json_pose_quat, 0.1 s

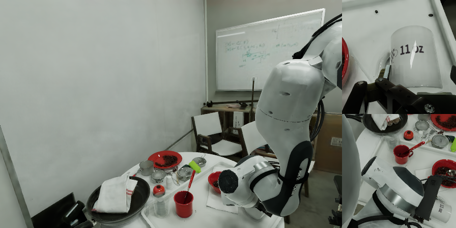R 446 -129 69, -20 -68 -70, -91 40 -13, 84. Camera 396 561 647, 55 -80 -24, -83 -55 -6
{"arm": {"position": [0.446, -0.129, 0.069], "rotation": [0.285, 0.484, -0.786, 0.257], "gripper": 0.084}}

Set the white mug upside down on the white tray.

{"arm": {"position": [0.452, -0.140, 0.052], "rotation": [0.285, 0.488, -0.781, 0.266]}}
